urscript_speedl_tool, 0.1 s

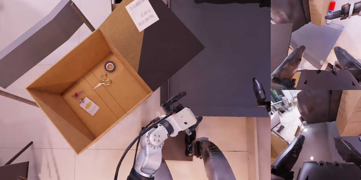R 398 658 83, -11 38 92, 98 21 3, 79. L 150 640 3, 72 47 51, 56 4 -83, 75. Camera 846, -3 100 9, 100 3 0

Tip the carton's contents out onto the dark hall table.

speedl(in_tool([-0.062, 0.007, -0.072, 0.16, 0.09, -0.14]), a=5) # right
rq_move(0) # right
speedl(in_tool([-0.050, -0.025, -0.066, -0.03, -0.38, -0.06]), a=5) # left
rq_move(18) # left
